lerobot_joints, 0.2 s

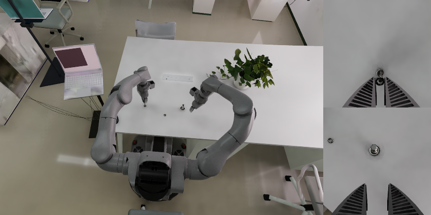R joints 39 -43 -138 -92 103 -58 10, 533 -244 129, 11 8 -99, 65 -76 1, 43. L joints -21 3 144 -48 -89 54 -46, 601 151 77, 0 0 -100, -80 -60 0, 17. Camera -170 -23 1293, 51 2 -86, 8 -100 3
{"right_j1.pos": 38.5, "right_j2.pos": -42.6, "right_j3.pos": -138.2, "right_j4.pos": -92.2, "right_j5.pos": 103.3, "right_j6.pos": -58.2, "right_j7.pos": 10.4, "right_grip.pos": 36, "left_j1.pos": -20.6, "left_j2.pos": 3.2, "left_j3.pos": 144.4, "left_j4.pos": -48.3, "left_j5.pos": -89.1, "left_j6.pos": 53.9, "left_j7.pos": -46.0, "left_grip.pos": 14}

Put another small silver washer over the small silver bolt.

{"right_j1.pos": 38.5, "right_j2.pos": -42.6, "right_j3.pos": -138.2, "right_j4.pos": -92.2, "right_j5.pos": 103.3, "right_j6.pos": -58.2, "right_j7.pos": 10.4, "right_grip.pos": 36, "left_j1.pos": -20.3, "left_j2.pos": 3.2, "left_j3.pos": 144.4, "left_j4.pos": -48.3, "left_j5.pos": -89.1, "left_j6.pos": 53.7, "left_j7.pos": -45.8, "left_grip.pos": 11}
